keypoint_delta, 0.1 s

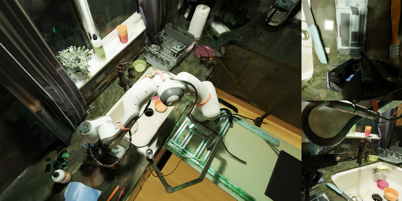R -332 1151 331, -1 100 0, -43 0 -91, 3. Camera 1182, 0 85 52, 100 0 0

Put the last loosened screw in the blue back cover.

R500496500501500495504500503
